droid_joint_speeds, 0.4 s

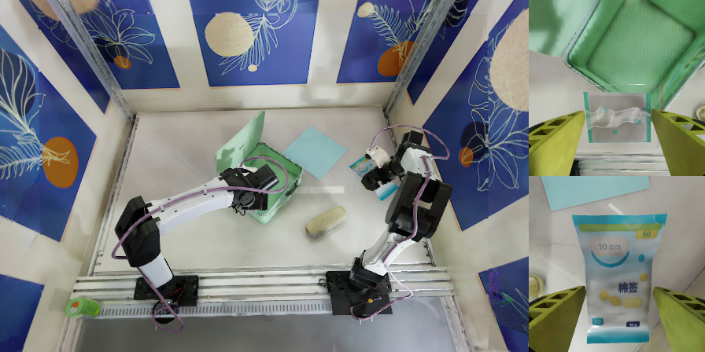R joints -25 102 72 -48 -17 -58, 353 -420 72, 30 18 -94, 57 -82 2, 84. L joints -56 98 80 -60 -20 -49, 247 44 132, 37 4 -93, -6 -100 -7, 83. Camera -154 -23 971, 50 1 -86, -3 -100 -2

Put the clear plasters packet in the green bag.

[0.00, 0.00, 0.00, 0.00, 0.00, 0.00, 0.54, 0.32, 0.83, 1.01, 0.06, 0.27, 0.19, 0.54]
